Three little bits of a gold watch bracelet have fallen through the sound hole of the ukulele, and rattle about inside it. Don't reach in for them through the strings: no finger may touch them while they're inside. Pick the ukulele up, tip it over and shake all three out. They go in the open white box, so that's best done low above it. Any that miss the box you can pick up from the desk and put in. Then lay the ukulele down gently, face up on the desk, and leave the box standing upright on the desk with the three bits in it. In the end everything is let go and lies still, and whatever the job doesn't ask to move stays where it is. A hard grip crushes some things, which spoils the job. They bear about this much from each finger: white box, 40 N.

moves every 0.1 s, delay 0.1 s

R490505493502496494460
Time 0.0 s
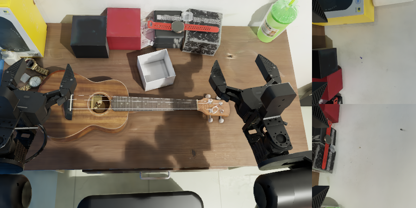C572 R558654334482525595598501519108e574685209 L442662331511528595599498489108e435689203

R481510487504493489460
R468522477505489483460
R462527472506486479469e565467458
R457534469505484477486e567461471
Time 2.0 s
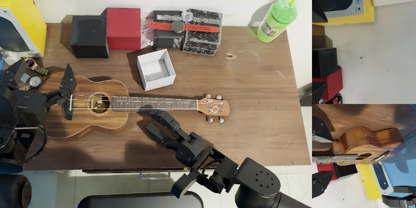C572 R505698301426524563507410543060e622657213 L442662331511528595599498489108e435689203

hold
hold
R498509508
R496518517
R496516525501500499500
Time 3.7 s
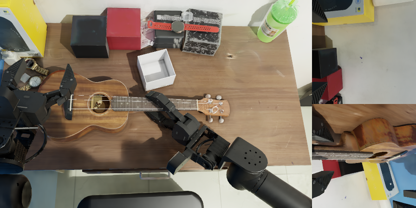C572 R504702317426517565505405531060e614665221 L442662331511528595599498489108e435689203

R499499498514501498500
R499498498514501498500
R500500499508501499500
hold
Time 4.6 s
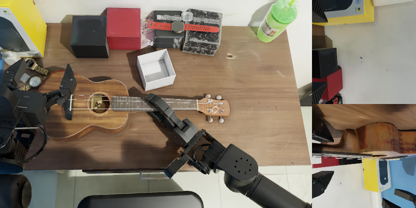C572 R503701317427505568502401510056e612667220 L442662331511528595599498489108e435689203

R500499500500500500460
R499495501501500501465
R499495501501500501473
R499496501501500501474
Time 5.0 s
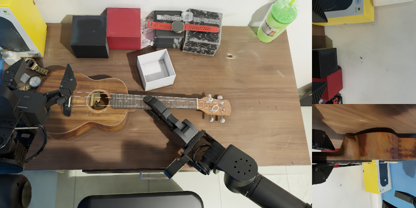C572 R504702316427506568502401511026e612667219 L442662331511528595599498489108e435689203

R499496501500500501474
R499497501500500500474
hold
hold
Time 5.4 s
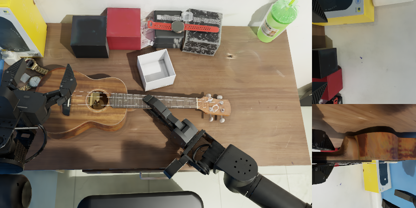C572 R503701316427506568502401511026e612667219 L442662331511528595599498489108e435689203

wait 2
R503494499
R505488498
R512479495497500499490
R517475492494499499490
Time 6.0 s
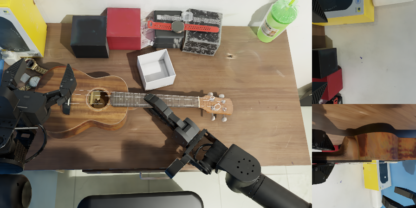C572 R505698316427506569502401511026e615664219 L442662331511528595599498489108e435689203

R527473488491498500490
R535478484488497499490
R535488483488496499490
R532495484489495499490
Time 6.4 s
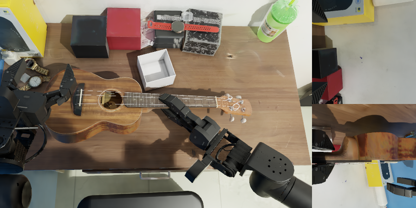C572 R516688312426516565502403526026e627649218 L442662331511528595599498489108e435689203

R524501488491496499490
R518502493494498499490
R508502495496499500490
R503502498
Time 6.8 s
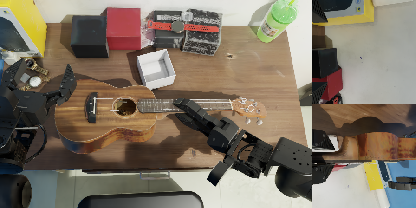C572 R525687308423523560500407536026e634635219 L442662331511528595599498489108e435689203

R500501498
hold
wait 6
R510501500497500501490
R519502500493499502490
